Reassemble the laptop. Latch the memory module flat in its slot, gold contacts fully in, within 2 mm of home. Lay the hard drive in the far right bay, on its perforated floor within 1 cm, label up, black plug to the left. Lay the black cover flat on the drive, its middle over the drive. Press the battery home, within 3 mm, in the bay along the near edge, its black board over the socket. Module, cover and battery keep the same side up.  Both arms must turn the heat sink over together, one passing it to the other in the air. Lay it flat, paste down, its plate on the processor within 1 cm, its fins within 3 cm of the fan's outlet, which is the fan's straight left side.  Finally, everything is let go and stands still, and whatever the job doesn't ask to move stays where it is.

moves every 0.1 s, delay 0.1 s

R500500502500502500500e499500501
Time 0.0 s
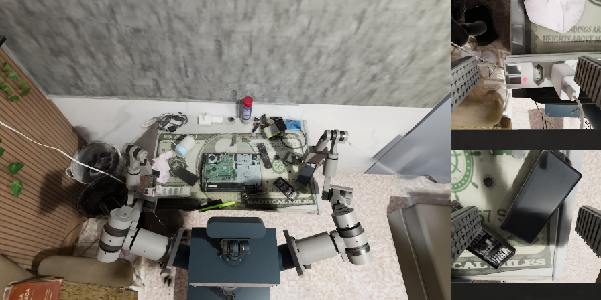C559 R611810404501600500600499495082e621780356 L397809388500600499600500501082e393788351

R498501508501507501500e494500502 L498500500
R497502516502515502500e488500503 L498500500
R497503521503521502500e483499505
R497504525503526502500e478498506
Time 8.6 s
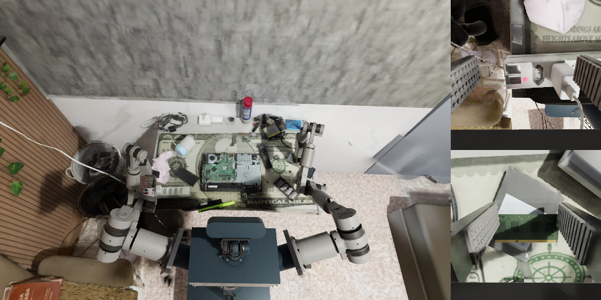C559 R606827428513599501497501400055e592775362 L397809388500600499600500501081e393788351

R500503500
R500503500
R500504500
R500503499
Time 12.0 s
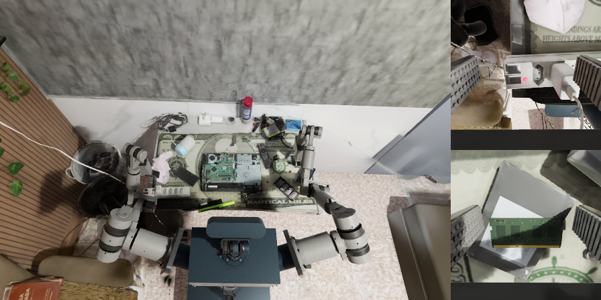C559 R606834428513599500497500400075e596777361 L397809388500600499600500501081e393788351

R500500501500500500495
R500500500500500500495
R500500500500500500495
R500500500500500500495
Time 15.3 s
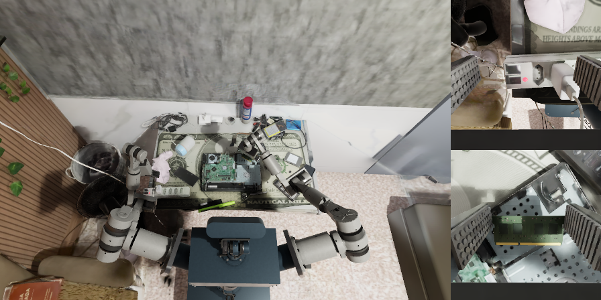C559 R530822431511593534587508451066e575770361 L397809388500600499600500501081e393788351

R437501470505473495500e483494495
R448502471505477495500e486495496
R460502475504481496500e488495497
R472501481503486497500e492497497
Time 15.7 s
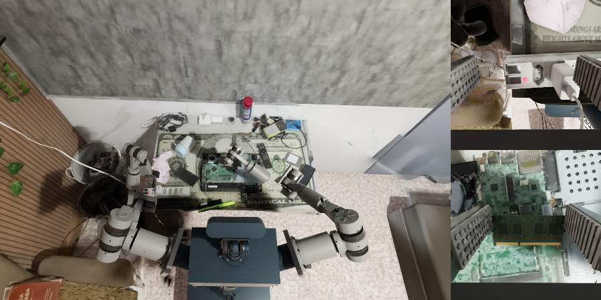C559 R504823419503590543599502488066e568767359 L397809388500600499600500501081e393788351

R484501489502492498500e495498498
R494501496e498499500
hold
hold
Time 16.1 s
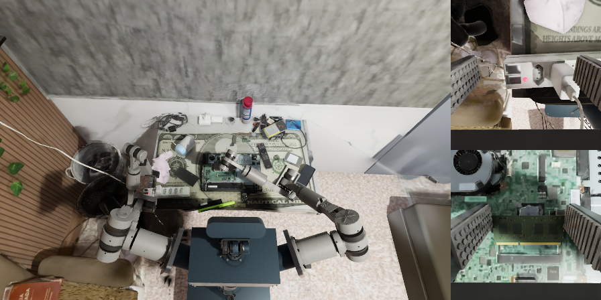C559 R498823415501589546600500499066e566767358 L397809388500600499600500501081e393788351

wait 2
R500500499
R500501498
R500502498
R500502498e506491510
R500502499e507488513
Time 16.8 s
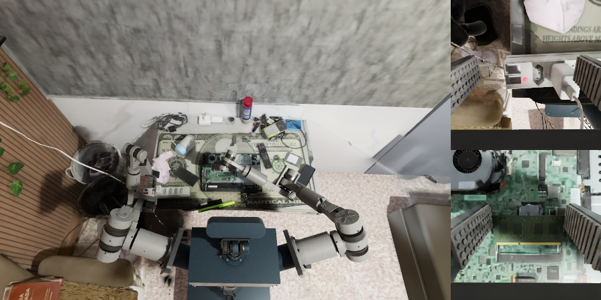C559 R498824414500589545600500499066e566766359 L397809388500600499600500501081e393788351

R502500501
hold
R500502498
R500502498e504492508
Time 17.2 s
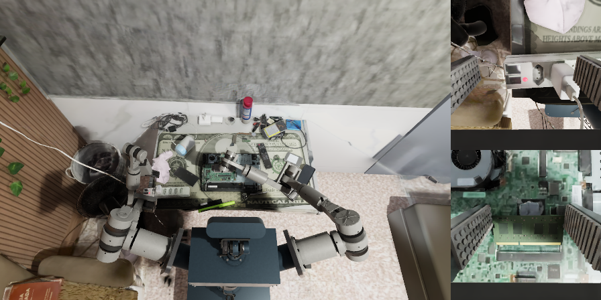C559 R498825414501589546600500499066e568764362 L397809388500600499600500501081e393788351

R501501498500501501500e505490510
R501500501
R501501500
hold
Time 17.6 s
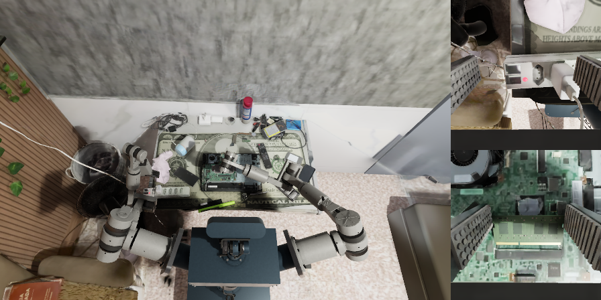C559 R498825413500589546600501498066e569762364 L397809388500600499600500501081e393788351

Re500496503
Re500496503
hold
hold
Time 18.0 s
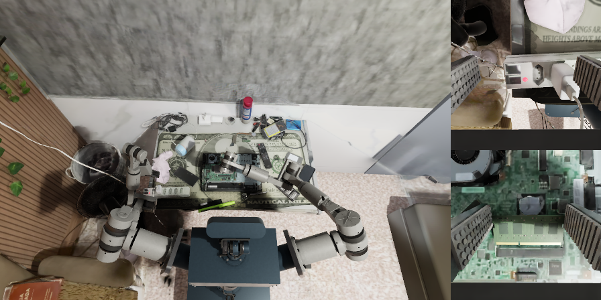C559 R498825413500589546600501498066e569761364 L397809388500600499600500501081e393788351

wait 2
R500501499
R501502499
R502502500
R502501500e504493506
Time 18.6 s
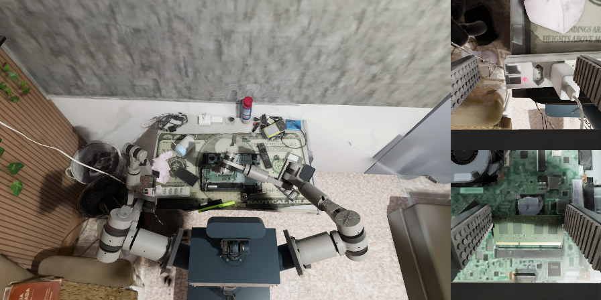C559 R499826413500589546600501498066e570761364 L397809388500600499600500501081e393788351

R501501499e504491507
R501500500
R500501499
R499501498
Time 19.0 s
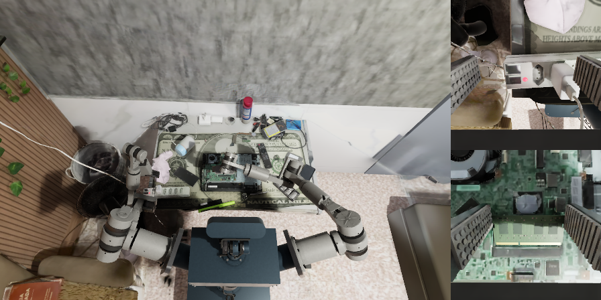C559 R499826413500589546600501498066e571759366 L397809388500600499600500501081e393788351

R500501498
R499501498e501493505
Re501492505
hold
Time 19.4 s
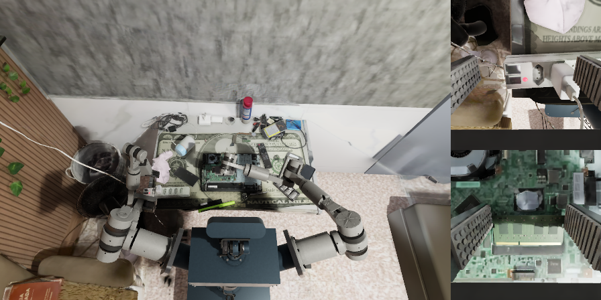C559 R499827412500589546600501498066e571758367 L397809388500600499600500501081e393788351

hold
hold
R500501499
R500502500
R500503501
